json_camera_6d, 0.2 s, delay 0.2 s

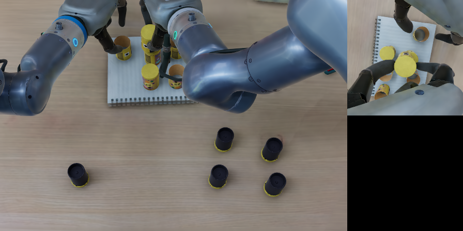R -40 -139 900, -25 43 87, -19 -90 40, 30, tips 15 57 144, 12 121 144, 1 82 87, -17 76 79, -36 79 73. L -97 -145 946, 52 36 77, 7 -92 39, 44, tips 12 46 144, 14 127 145, 21 79 98, 37 78 84, 54 84 80. Camera 879, 1 -41 -91
{"right": {"position": [-0.040, -0.139, 0.900], "rotation": [-0.951, 0.065, -0.301, -0.186, -0.899, 0.396], "gripper": 0.030, "thumb": [0.015, 0.057, 0.144], "index": [0.012, 0.121, 0.144], "middle": [0.001, 0.082, 0.087], "ring": [-0.017, 0.076, 0.079], "little": [-0.036, 0.079, 0.073]}, "left": {"position": [-0.097, -0.145, 0.946], "rotation": [-0.850, 0.151, 0.505, 0.068, -0.919, 0.389], "gripper": 0.044, "thumb": [0.012, 0.046, 0.144], "index": [0.014, 0.127, 0.145], "middle": [0.021, 0.079, 0.098], "ring": [0.037, 0.078, 0.084], "little": [0.054, 0.084, 0.080]}}

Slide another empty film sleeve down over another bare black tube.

{"right": {"position": [-0.038, -0.139, 0.900], "rotation": [-0.952, 0.066, -0.299, -0.187, -0.899, 0.397], "gripper": 0.026, "thumb": [0.015, 0.057, 0.144], "index": [0.012, 0.121, 0.144], "middle": [0.001, 0.082, 0.087], "ring": [-0.017, 0.076, 0.079], "little": [-0.036, 0.079, 0.073]}, "left": {"position": [-0.096, -0.142, 0.953], "rotation": [-0.930, 0.080, 0.359, 0.077, -0.911, 0.404], "gripper": 0.051, "thumb": [0.012, 0.047, 0.144], "index": [0.014, 0.126, 0.144], "middle": [0.021, 0.079, 0.098], "ring": [0.037, 0.078, 0.084], "little": [0.054, 0.084, 0.080]}}
